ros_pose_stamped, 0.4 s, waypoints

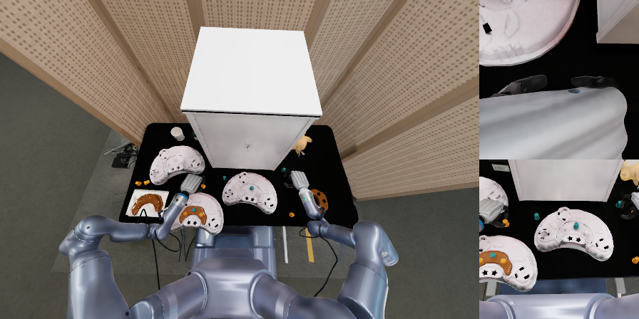R 429 -308 73, 10 51 -86, 99 -6 9, 33, tips 5 100 112, -7 129 139, -14 88 86, -30 82 72, -47 87 67. L 387 177 74, -3 -34 -94, 99 -14 2, 16, tips -14 108 109, -3 124 138, 8 84 88, 24 83 75, 41 91 65. Camera 222 -24 901, 37 -1 -93, 0 -100 2
right_pose: {position: {x: 0.4287, y: -0.3082, z: 0.0726}, orientation: {x: -0.692, y: -0.670, z: -0.221, w: 0.152}}
right_gripper: {position: 0.0327}
right_thumb: {thumb_x: 0.0054, thumb_y: 0.0996, thumb_z: 0.1118}
right_index: {index_x: -0.0067, index_y: 0.1287, index_z: 0.1389}
right_middle: {middle_x: -0.0137, middle_y: 0.0882, middle_z: 0.0857}
right_ring: {ring_x: -0.0295, ring_y: 0.0820, ring_z: 0.0725}
right_little: {little_x: -0.0470, little_y: 0.0873, little_z: 0.0665}
left_pose: {position: {x: 0.3871, y: 0.1768, z: 0.0742}, orientation: {x: 0.746, y: 0.643, z: -0.125, w: 0.119}}
left_gripper: {position: 0.0159}
left_thumb: {thumb_x: -0.0139, thumb_y: 0.1080, thumb_z: 0.1086}
left_index: {index_x: -0.0033, index_y: 0.1242, index_z: 0.1376}
left_middle: {middle_x: 0.0083, middle_y: 0.0841, middle_z: 0.0884}
left_ring: {ring_x: 0.0238, ring_y: 0.0835, ring_z: 0.0748}
left_little: {little_x: 0.0409, little_y: 0.0910, little_z: 0.0651}

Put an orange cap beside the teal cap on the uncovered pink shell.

right_pose: {position: {x: 0.4452, y: -0.4184, z: 0.0522}, orientation: {x: -0.797, y: -0.575, z: -0.156, w: 0.096}}
right_gripper: {position: 0.0391}
right_index: {index_x: -0.0067, index_y: 0.1286, index_z: 0.1389}
left_pose: {position: {x: 0.3804, y: 0.0096, z: 0.0835}, orientation: {x: 0.849, y: 0.496, z: -0.152, w: 0.095}}
left_gripper: {position: 0.0000}
left_thumb: {thumb_x: -0.0139, thumb_y: 0.1079, thumb_z: 0.1087}
